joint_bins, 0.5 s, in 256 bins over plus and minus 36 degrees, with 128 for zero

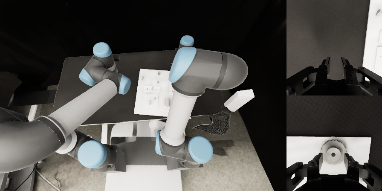R joints -194 -66 109 -133 -90 -7, 576 -264 54, 0 0 -100, -13 -99 0, 43. L joints -209 -97 125 -122 -88 -23, 429 179 181, 9 0 -100, -9 -100 0, 23. Camera -96 3 949, 47 0 -88, -4 -100 -2

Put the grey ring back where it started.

177 139 109 136 128 177 129 128 128 128 128 128 128 68
